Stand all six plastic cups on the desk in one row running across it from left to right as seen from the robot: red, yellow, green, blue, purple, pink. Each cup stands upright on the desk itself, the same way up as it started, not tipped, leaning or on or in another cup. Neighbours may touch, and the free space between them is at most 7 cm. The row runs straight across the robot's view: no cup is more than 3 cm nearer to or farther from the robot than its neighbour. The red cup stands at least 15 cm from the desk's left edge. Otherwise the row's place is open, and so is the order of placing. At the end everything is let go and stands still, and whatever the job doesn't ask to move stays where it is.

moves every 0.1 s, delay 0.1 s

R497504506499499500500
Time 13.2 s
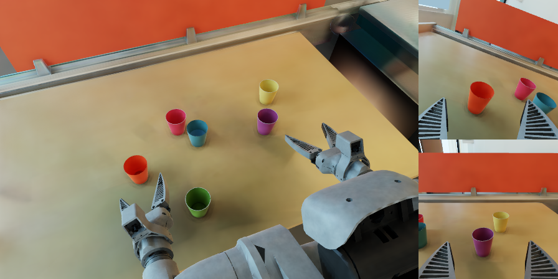C553 R571678392472530591595495531119e608642231 L450687347474534590587467537119e521642198

R495507513499498499500
R489512525497494498500
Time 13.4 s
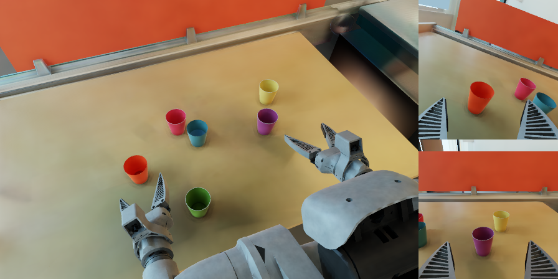C553 R571679393471531591595495532119e608645233 L450687347474534590587467537119e521642198

R484516533495491498500
R479518545493486497500
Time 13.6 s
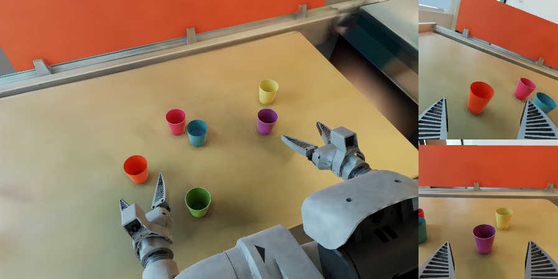C553 R569683398468535588593494536119e610655241 L450687347474534590587467537119e521642198

R476520552491483495500
R478515552493485495500
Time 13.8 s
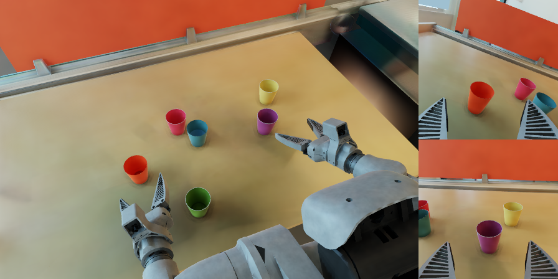C553 R564690406459542581588495547119e613669259 L450687347474534590587467537119e521642198

R481511548495488496500
R488508537497492498500
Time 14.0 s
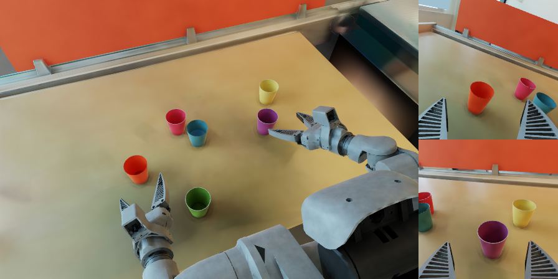C553 R560694415453548574583496556119e617678280 L450687347474534590587467537119e521642198

R491506527499495499500
R493503512
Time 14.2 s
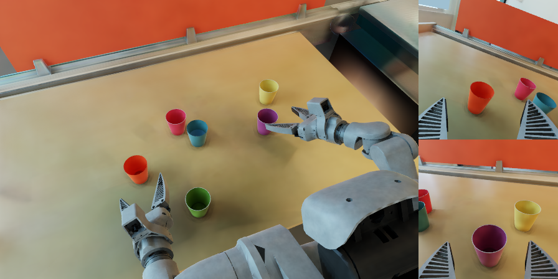C553 R558696422450550571580496559119e618680291 L450687347474534590587467537119e521642198

R496499504e506499508
R496498500e505499504
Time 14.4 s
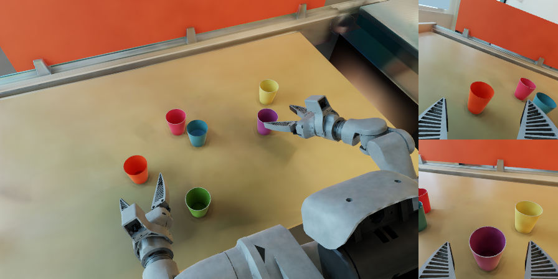C553 R557696423450550570580496560119e619680294 L450687347474534590587467537119e521642198

hold
hold
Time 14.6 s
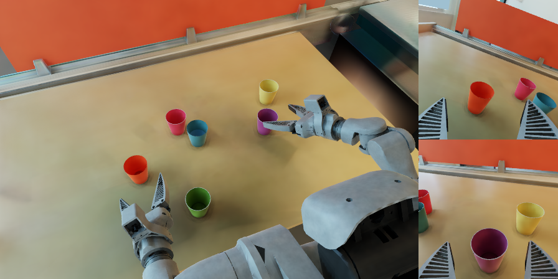C553 R557696424449550570579495561119e620679295 L450687347474534590587467537119e521642198

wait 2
R497505504
R494510507
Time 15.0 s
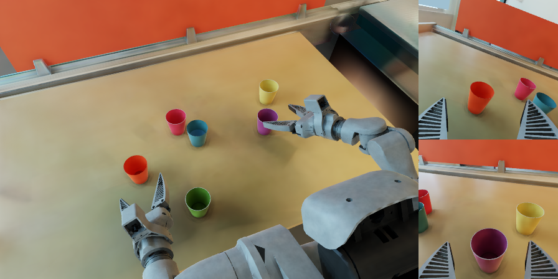C553 R557696424449550570579496561119e620679295 L450687347474534590587467537119e521642198

R489515515
R487520521
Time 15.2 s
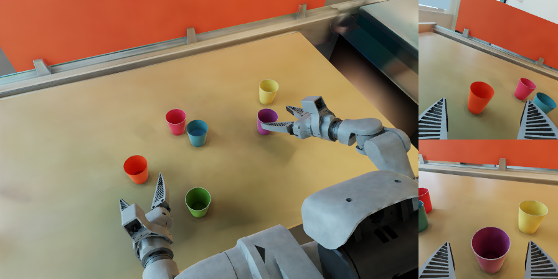C553 R555699425449550570579496561119e619680296 L450687347474534590587467537119e521642198

R488518521
R490515519
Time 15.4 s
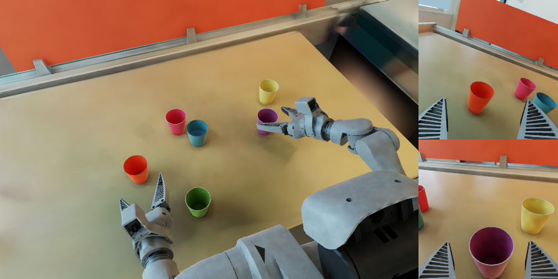C553 R552704428449551569579496561119e618680297 L450687347474534590587467537119e521642198

R492511515
R495507511
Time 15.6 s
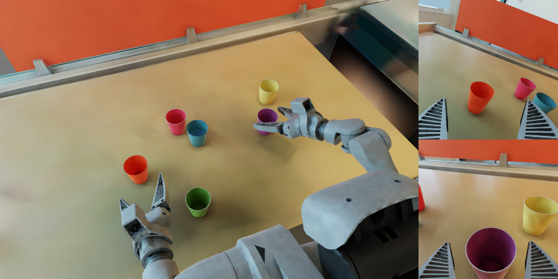C553 R550707431449550570579496561119e616681299 L450687347474534590587467537119e521642198

R498502507
R499499504
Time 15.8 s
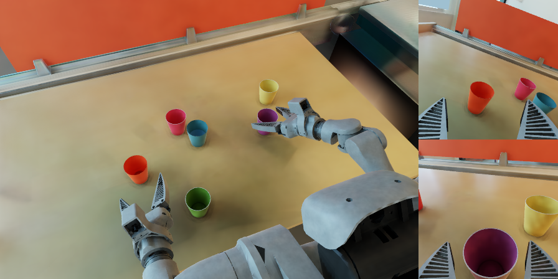C553 R549709433449550570579496561119e616681300 L450687347474534590587467537119e521642198

R500498503
R500499502
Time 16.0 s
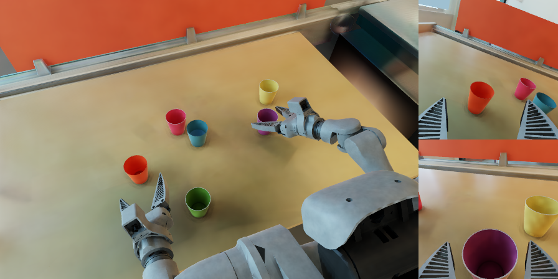C553 R549708433449550570579496561119e616681300 L450687347474534590587467537119e521642198

R500499502
R500499502
hold
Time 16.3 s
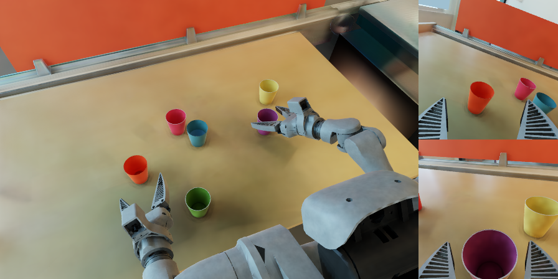C553 R549708433449550570579496561119e616681300 L450687347474534590587467537119e521642198

hold
hold
R500500500500500500460
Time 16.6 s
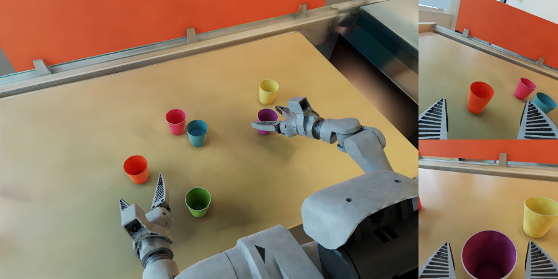C553 R549708434449550570579496561119e616681300 L450687347474534590587467537119e521642198

R500500500500500500460
R500499500500500500460
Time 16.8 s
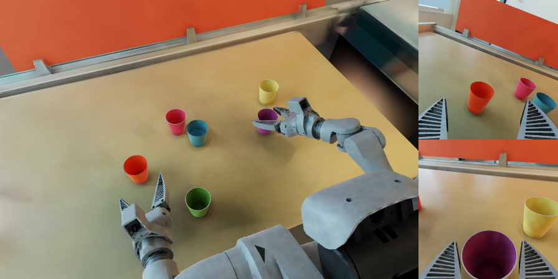C553 R549708434449550570579496561094e616681300 L450687347474534590587467537119e521642198

R500499500500500500460
R500499500500500500460
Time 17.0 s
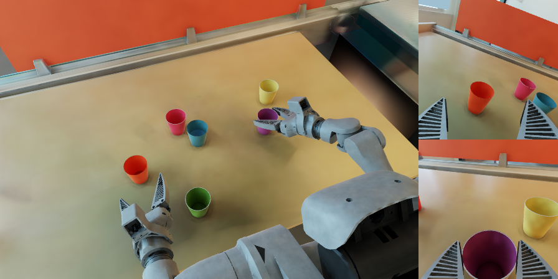C553 R549708434449550570579496561090e616681300 L450687347474534590587467537119e521642198

R501500500500500500460
R500494499
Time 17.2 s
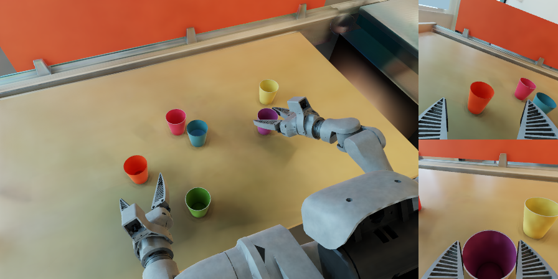C553 R549708434449550570579496561090e615681301 L450687347474534590587467537119e521642198

R500488499
R495484488
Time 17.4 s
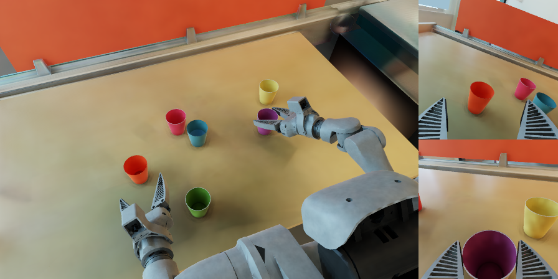C553 R549707433449550570579495561090e615681301 L450687347474534590587467537119e521642198

R490485476
R486496468
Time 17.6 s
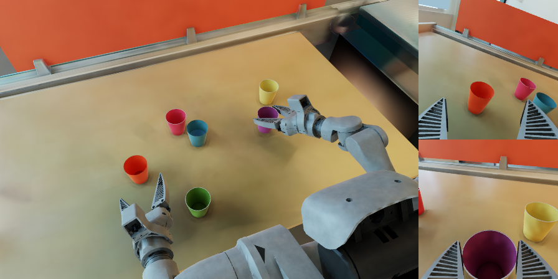C553 R548703431450550571579494560090e615681300 L450687347474534590587467537119e521642198

R484506466
R491512477
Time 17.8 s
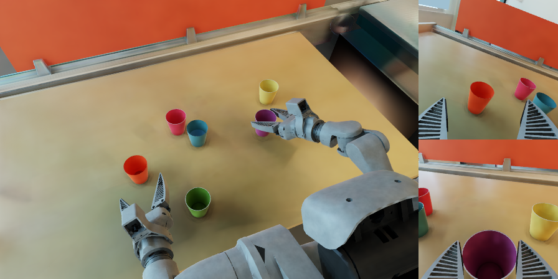C553 R545703425449549571579495561090e614681295 L450687347474534590587467537119e521642198

R496513487
R499511494e506498493
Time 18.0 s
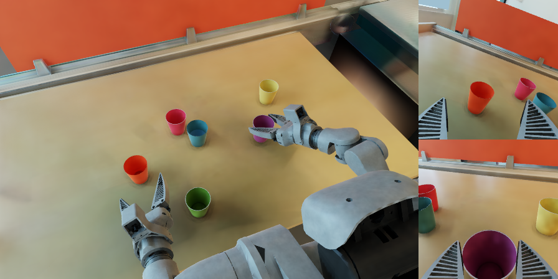C553 R543705421449550570579495561090e614681291 L450687347474534590587467537119e521642198

R500510497e506498497
R499506497
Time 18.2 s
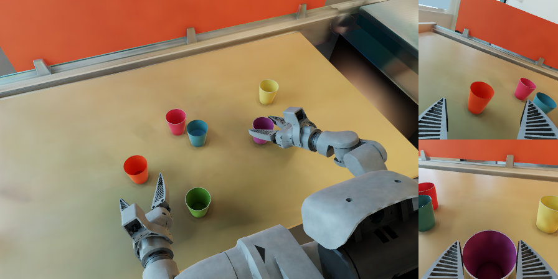C553 R543706421450550571580495560090e615680290 L450687347474534590587467537119e521642198

R499504497
R498502497
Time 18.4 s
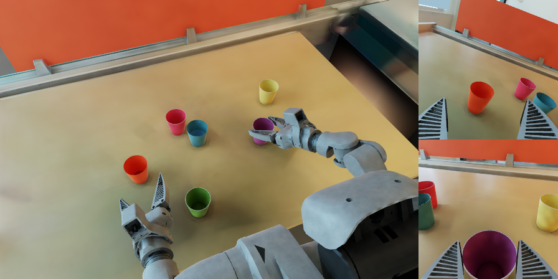C553 R543707421450550571580495560089e616680289 L450687347474534590587467537119e521642198

R498502497
R498502497
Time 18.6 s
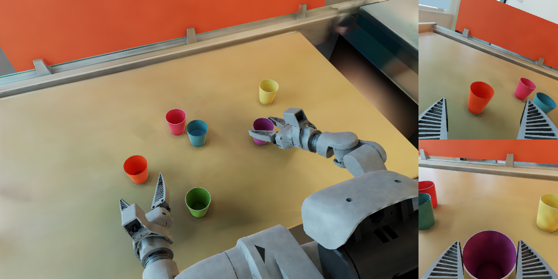C553 R543707421450550571580495560089e616680289 L450687347474534590587467537119e521642198

R499502498
R499501499
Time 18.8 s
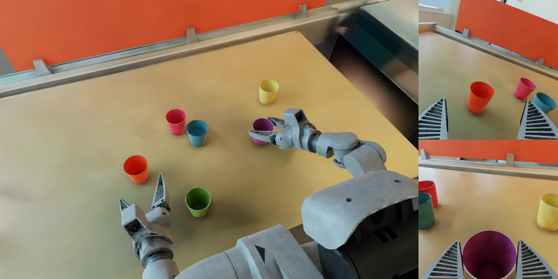C553 R543707421449550570579495560089e616680289 L450687347474534590587467537119e521642198

hold
hold
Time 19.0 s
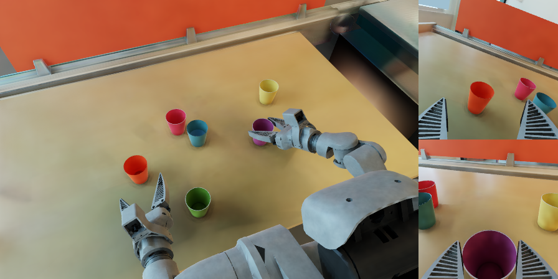C553 R543708420449550570579495561089e616680289 L450687347474534590587467537119e521642198

hold
R500500499500499500531
R500500500500499500531
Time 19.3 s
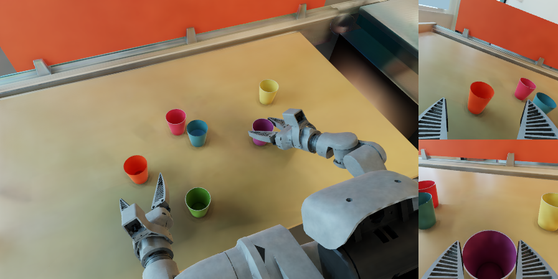C553 R543708420449550570579495561090e616680289 L450687347474534590587467537119e521642198

R501499500500500500528
R501498501500500500506
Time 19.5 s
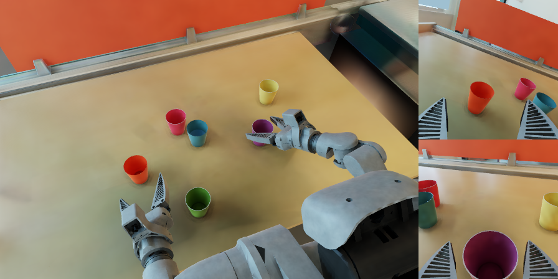C553 R542708420449550570579496561116e616680289 L450687347474534590587467537119e521642198

R501492501
R501486501
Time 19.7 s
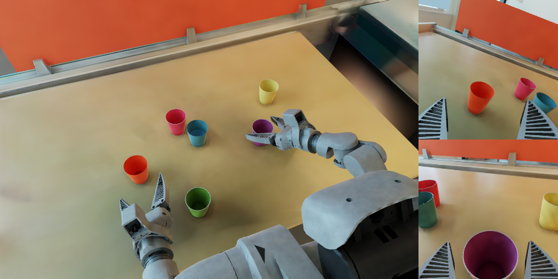C553 R543708420449550570579496561118e616680289 L450687347474534590587467537119e521642198

R502474506
R504466511
